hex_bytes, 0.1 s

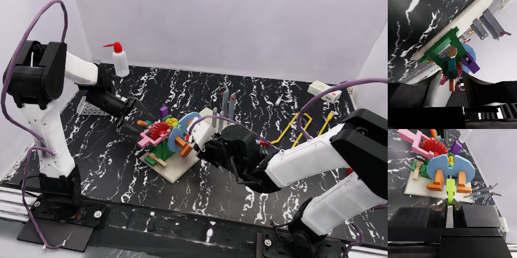R 31 607 574, -58 28 76, 55 -55 63, 12. L -147 615 663, 83 55 -10, 50 -64 58, 57. Camera 716, 0 69 72, 100 0 0

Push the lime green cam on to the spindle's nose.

800800800800800800FFF7FD7FA7FF8008008005A2
